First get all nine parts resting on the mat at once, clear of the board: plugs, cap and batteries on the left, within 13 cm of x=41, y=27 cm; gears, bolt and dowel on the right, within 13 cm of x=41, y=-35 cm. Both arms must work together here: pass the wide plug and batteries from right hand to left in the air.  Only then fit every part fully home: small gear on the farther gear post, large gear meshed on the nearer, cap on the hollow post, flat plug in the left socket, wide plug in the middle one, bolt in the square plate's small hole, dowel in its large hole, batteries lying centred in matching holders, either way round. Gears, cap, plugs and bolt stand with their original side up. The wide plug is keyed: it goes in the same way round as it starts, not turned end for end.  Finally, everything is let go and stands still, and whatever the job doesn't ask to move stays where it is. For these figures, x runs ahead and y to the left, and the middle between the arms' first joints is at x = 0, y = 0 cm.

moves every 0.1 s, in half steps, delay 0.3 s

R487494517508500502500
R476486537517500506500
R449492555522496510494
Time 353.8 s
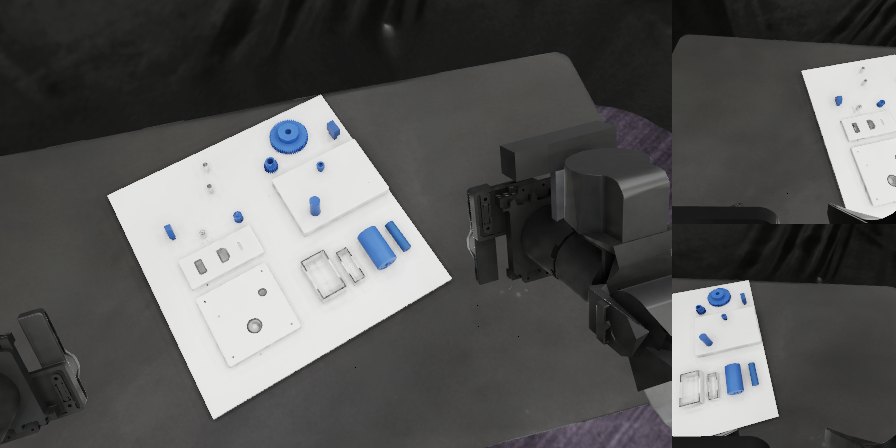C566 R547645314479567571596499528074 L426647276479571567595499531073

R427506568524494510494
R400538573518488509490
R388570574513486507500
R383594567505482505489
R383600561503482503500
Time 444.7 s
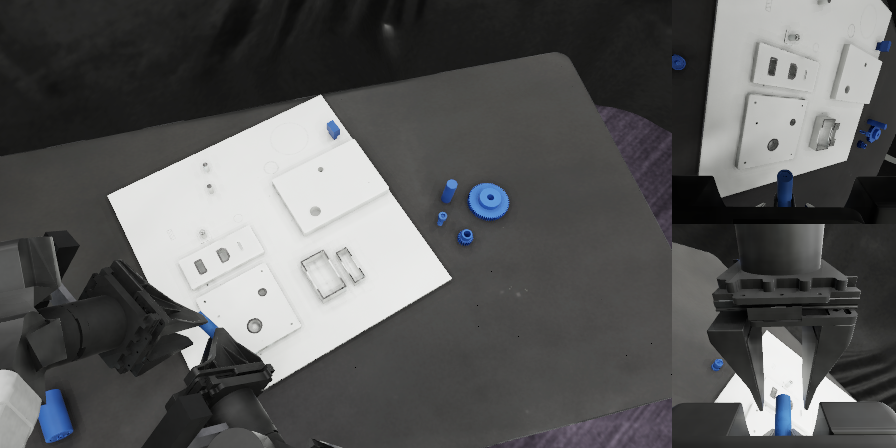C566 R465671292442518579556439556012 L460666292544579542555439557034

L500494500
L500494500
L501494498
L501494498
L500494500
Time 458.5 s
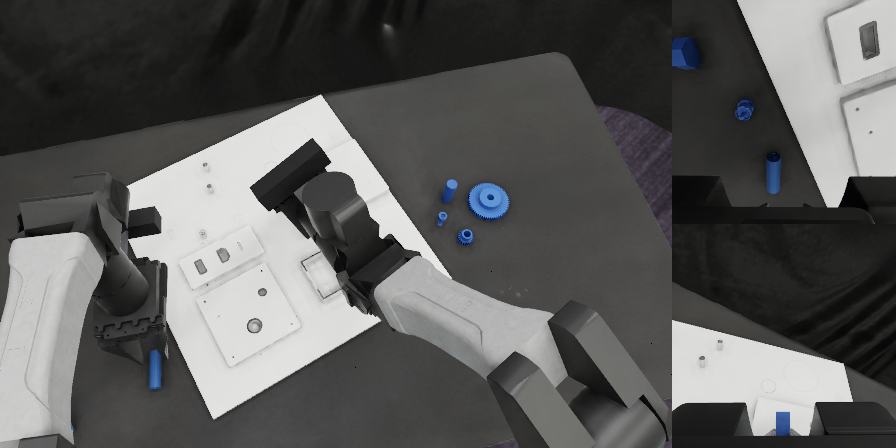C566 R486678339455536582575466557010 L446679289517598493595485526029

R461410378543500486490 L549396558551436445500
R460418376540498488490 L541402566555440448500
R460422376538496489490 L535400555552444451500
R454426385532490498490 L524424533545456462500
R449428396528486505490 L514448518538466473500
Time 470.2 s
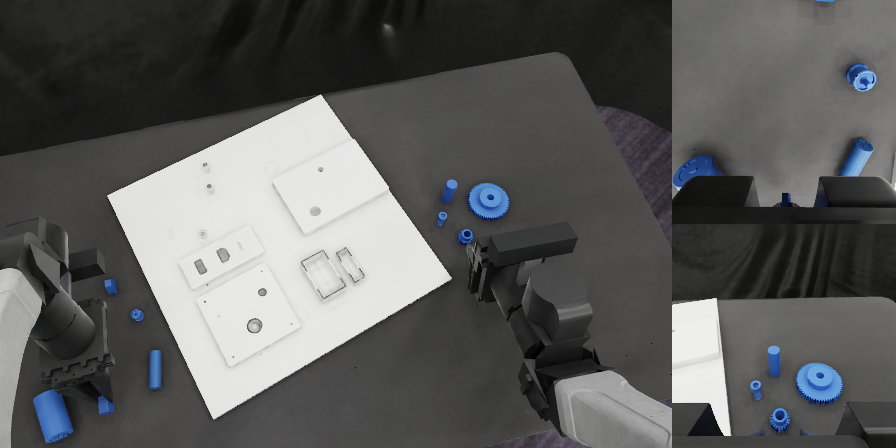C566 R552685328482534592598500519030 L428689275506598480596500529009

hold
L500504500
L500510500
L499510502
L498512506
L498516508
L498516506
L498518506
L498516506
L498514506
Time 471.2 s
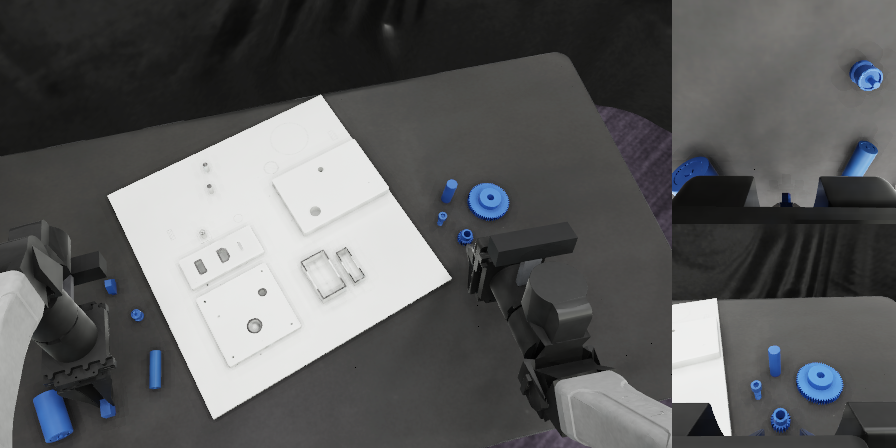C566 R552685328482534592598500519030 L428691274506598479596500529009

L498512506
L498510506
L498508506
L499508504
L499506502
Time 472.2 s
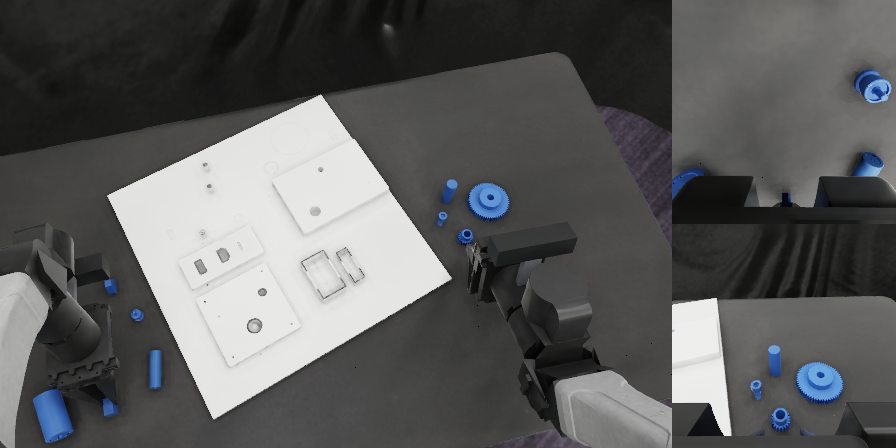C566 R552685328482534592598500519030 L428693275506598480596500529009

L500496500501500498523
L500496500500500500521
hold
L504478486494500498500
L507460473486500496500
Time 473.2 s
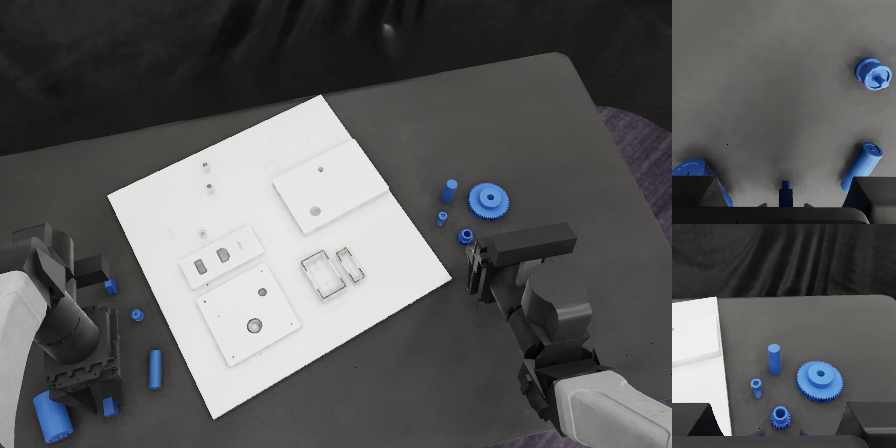C566 R552685328482534592598500519030 L428690273507597476596500529032

L485414494541496517500
L463404530579494529500
L435396582617492543500
L429396583620492546500
L435396560611492543500
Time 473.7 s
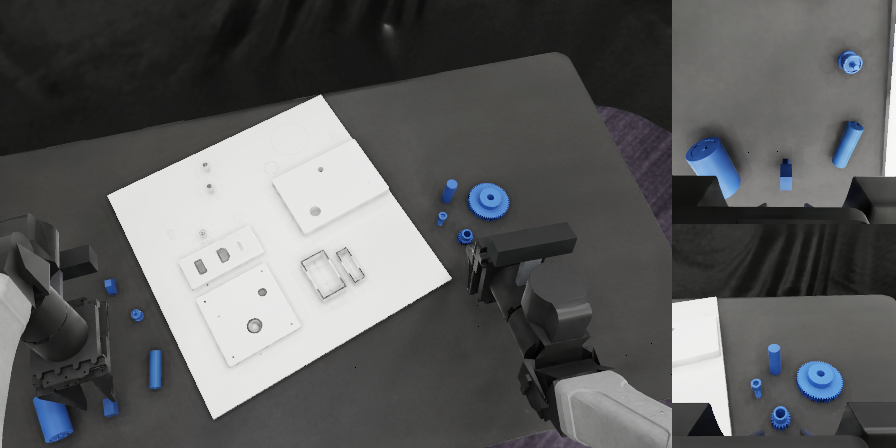C566 R552685328482534592598500519030 L427679273501600495595500530032

L447396528596492537500
L455394507588494535500
L462392496584494534500
L467390491582496534500
L474422481567496528500
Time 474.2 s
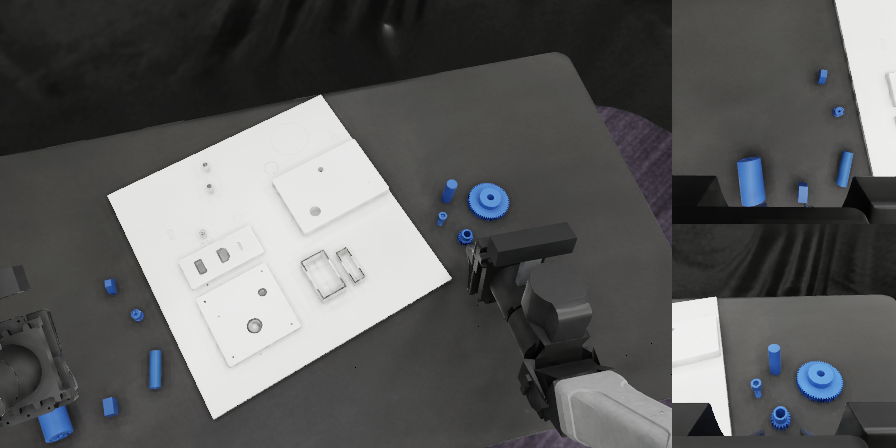C566 R552685328482534592598500519030 L420668275481586547593501537032

L482456475552496522500
L496508466522498510500
L511546459498500499500
L509532473
L506508485
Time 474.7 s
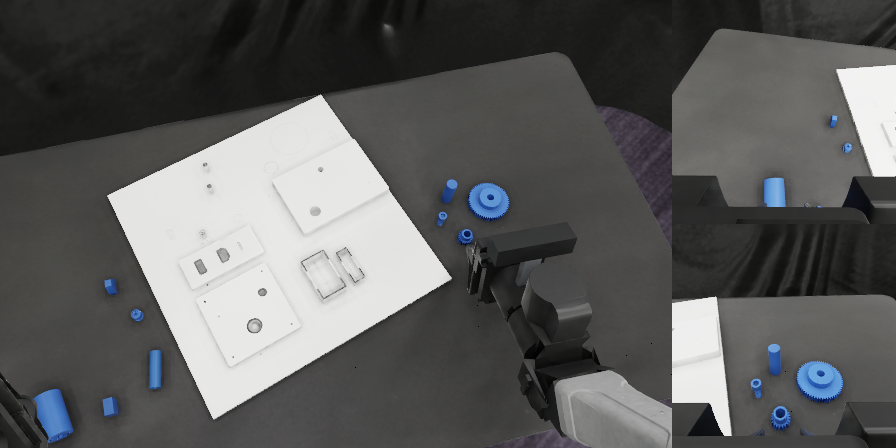C566 R552685328482534592598500519030 L416663267467564570590500543032

L502488494
L501486496505502503500
L501486496505502503500
L501486496505502503500
L501486496505502503500
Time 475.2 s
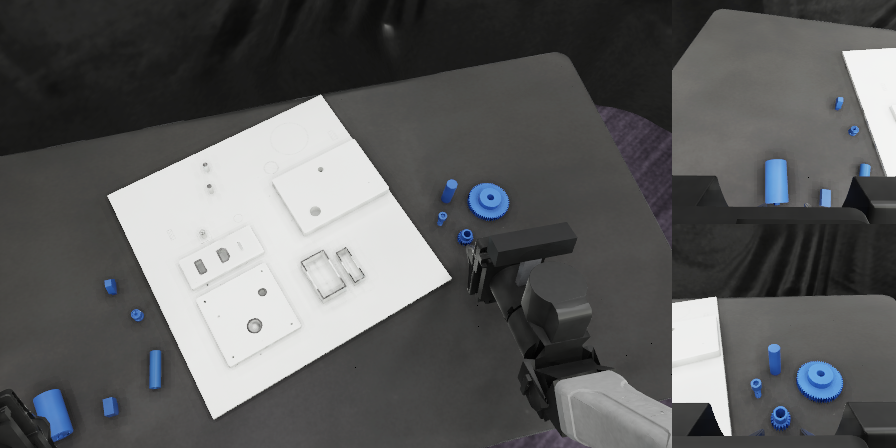C566 R552685328482534592598500519030 L417667265468566568590499543032

L501490498
L501496498
hold
hold
hold
hold
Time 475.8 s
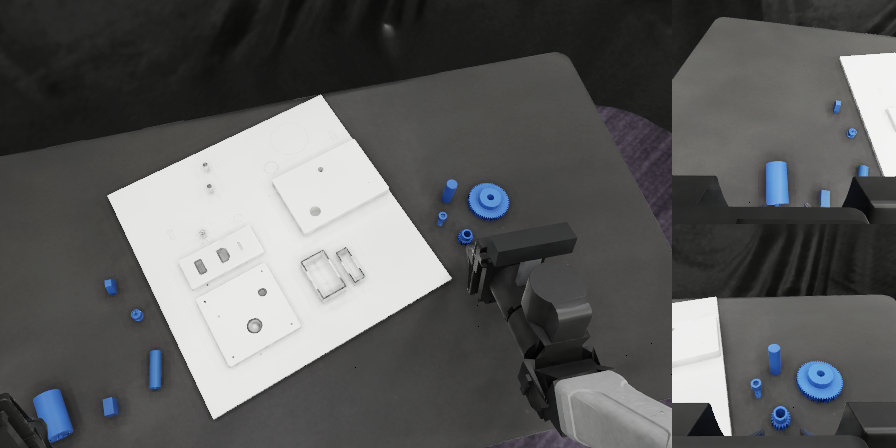C566 R552685328482534592598500519030 L417666264468565569591500542032

hold
R497500512
R493498521504498501500
R490502532
R486502540506498502500
R485498542510498503500
R486492540512498503500
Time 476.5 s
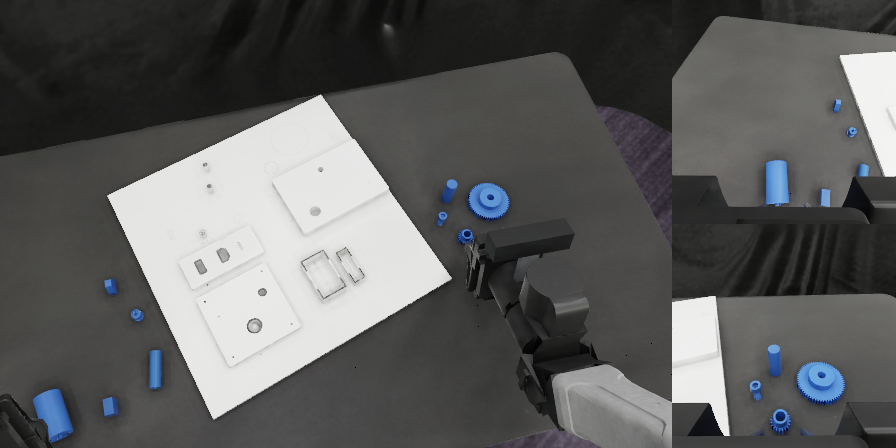C566 R551688330482537591598500519030 L417665264468564569591500542032

R491484529514498504500
R493488521512498503500
R494490517512498503500
R494494515510500503500
R495496511508498502500
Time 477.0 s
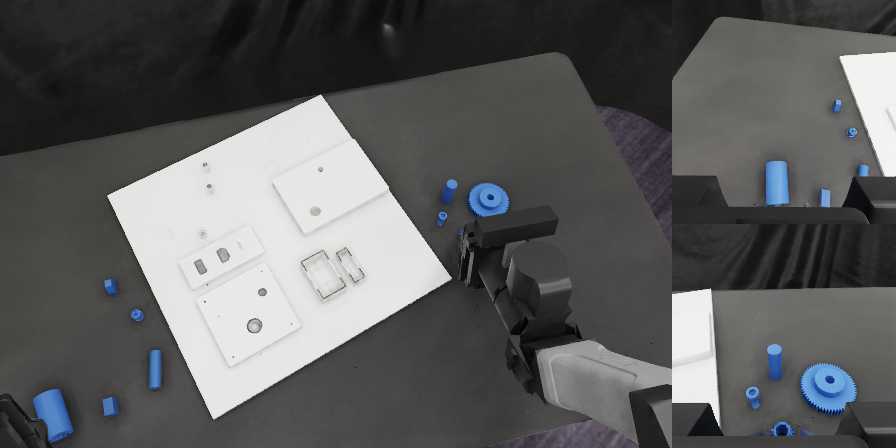C566 R550691334482537591598500520030 L417665264468564569591500542032

R496494509508498502500
R496494507508498502500
R496494507508500502500
R496490507508500502500
R496488507508500502500
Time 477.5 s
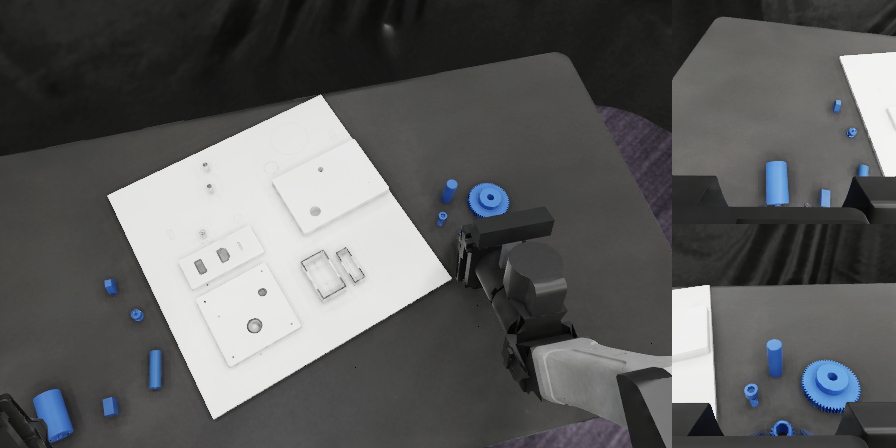C566 R550694335482538591598500520030 L417665264468564569591500542032

R497486505508498502500
R497486505508498502500
R497486505508498502500
R498488506506500502500
R499494502
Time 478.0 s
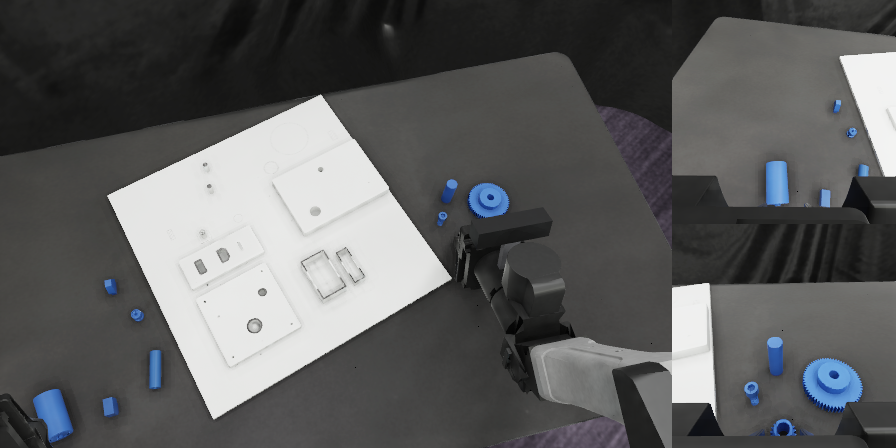C566 R550694335481538591598500520030 L417665264468564569591500542032

hold
hold
hold
R501504498
R501504498
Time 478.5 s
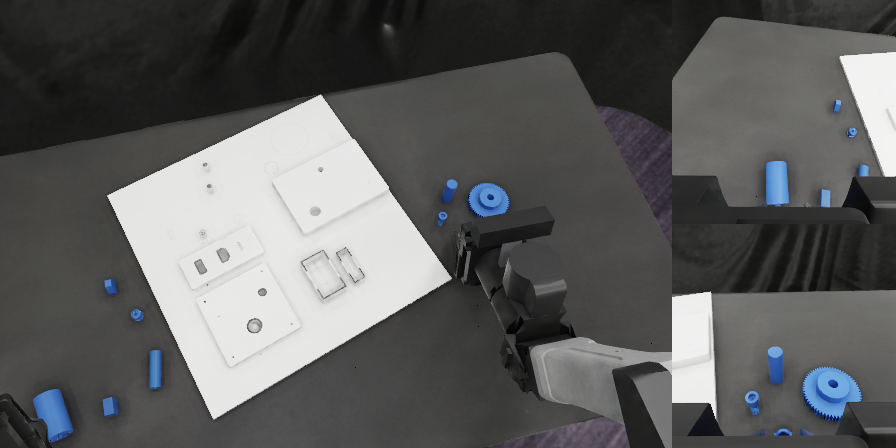C566 R549692336481535592598500520030 L417665264468564569591500542032

R501504498
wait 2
R501502498
hold
R501502498500500500477
R501502498500500500477
R501502498500500500490
R501504498500500500494
R501504498500500500494
R501502498500500500494
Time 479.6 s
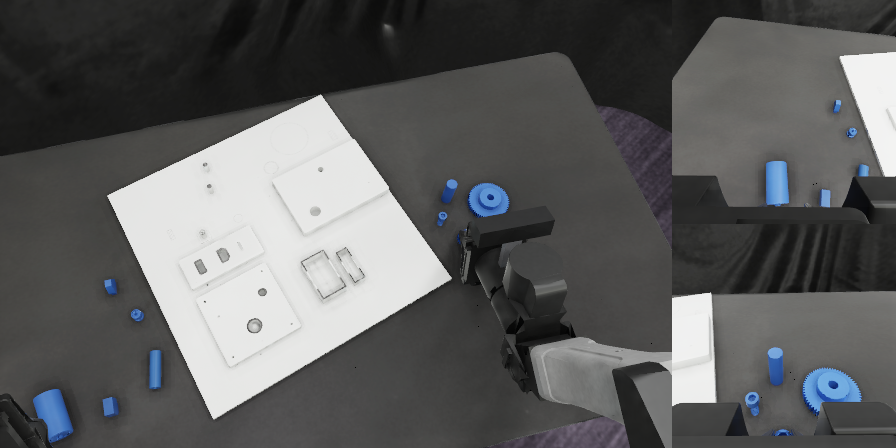C566 R549692336481534592598500520013 L417665264468564569591500542032

R501490498
R501478496
R501458496
R501440496
R499422502500502500490
R498416508
R467422516499500502490
R437432521499496502490
R394454526499488502490
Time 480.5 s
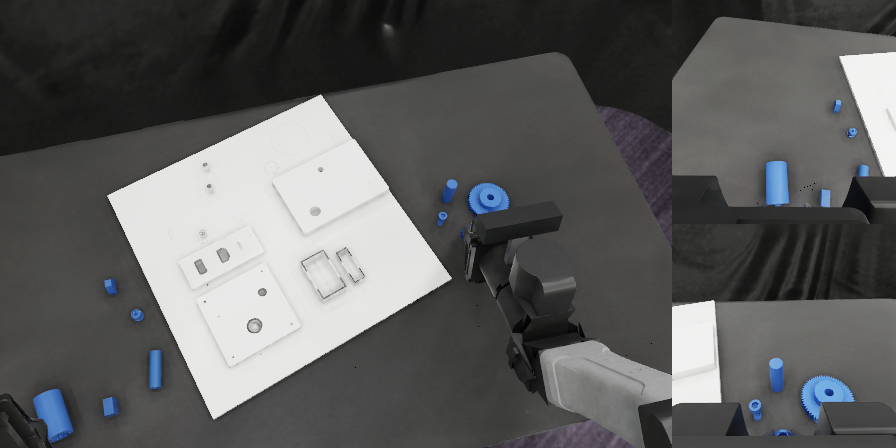C566 R549682336481533592598500520013 L417665264468564569591500542032

R374466533502484501490
R364486539500482500490
R362504537497482497490
R364502537499482498490
R363492541502480499490
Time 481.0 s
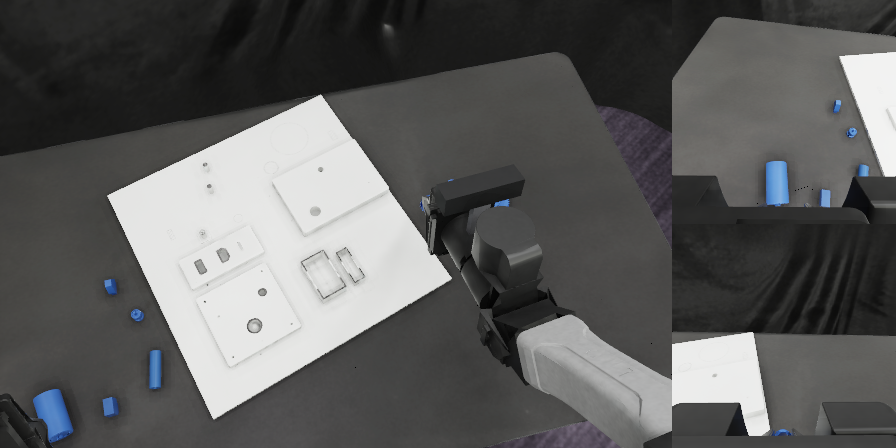C566 R523674342466529590594501535013 L417665264468564569591500542032

R361486542504480501490
R359484542504480501490
R357488539502478499490
R354492536502476499490
R357496535503476497490
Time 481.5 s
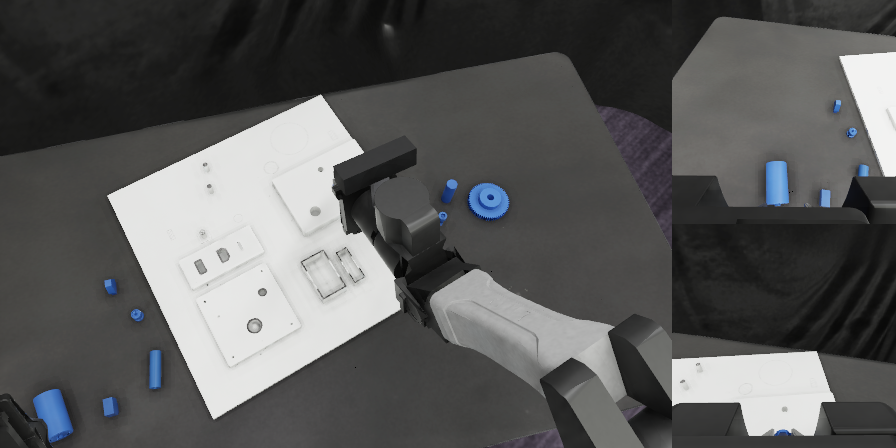C566 R496673350453526584587501549013 L417665264468564569591500542032

R355500533501474496490
R358504529500474494490
R360504530500474494490
R393520524502480494490
R423538519503486495490
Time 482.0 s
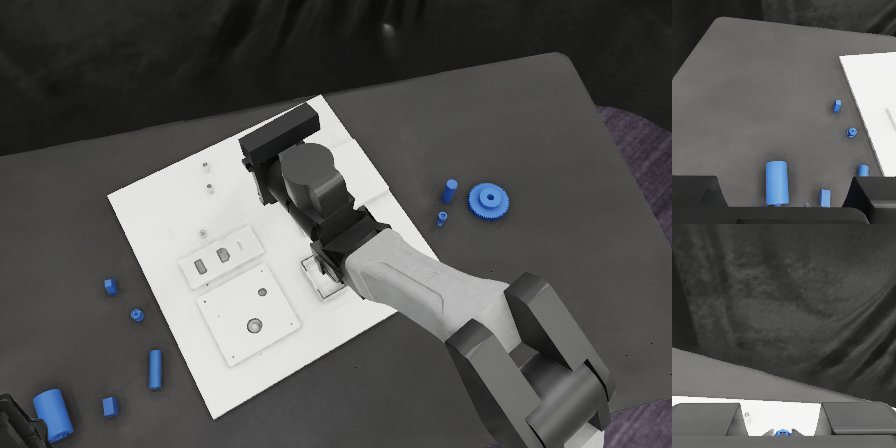C566 R465670359440519578579503561013 L417665264468564569591500542032

R464564509500494492490
R487574509500498492490
R499568502499498489490
R502552501499498489490
R502528501502498492490
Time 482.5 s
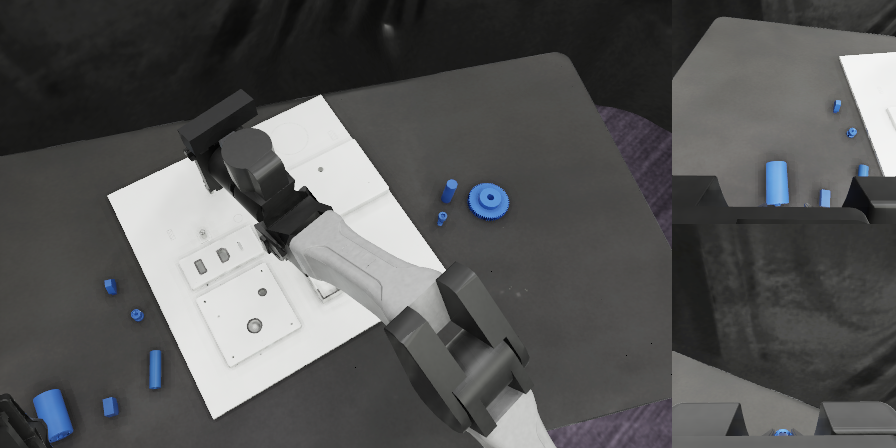C566 R450679362434519573574503567013 L417665264468564569591500542032

R502516501502498494490
R500514500503498495490
R500514500503498495490
R500514500503498495490
R502516501503498495490
R500514500
R500514500
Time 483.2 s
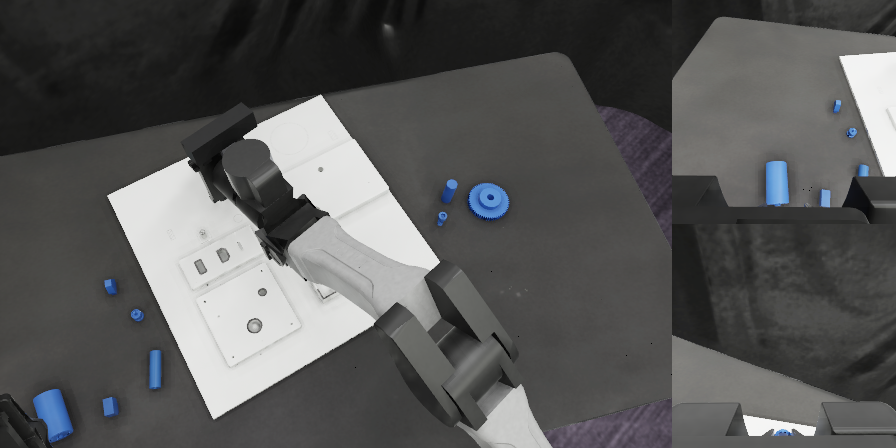C566 R450682362434521572574502567013 L417665264468564569591500542032

R500508500
hold
hold
R501496498
R500496500
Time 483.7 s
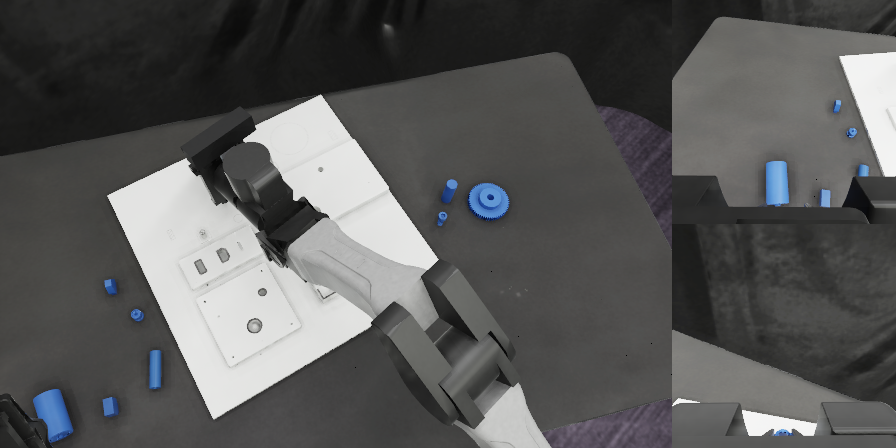C566 R450684363434522572574500567013 L417665264468564569591500542032

hold
R500494500
R500494500
R500494500
R500494500
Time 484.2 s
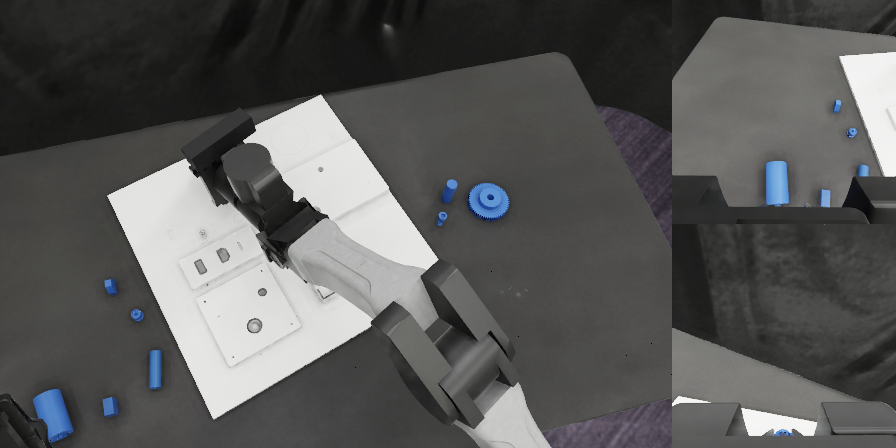C566 R450684362434521572574500568013 L417665264468564569591500542032

R500494500
R500498500
R499502502501500498490
R499504502
R500508500
R500510500
R500512500
R499514502
R498516501
R497520503
R497520503
R497518503
R497512505
R497508503
R497508503
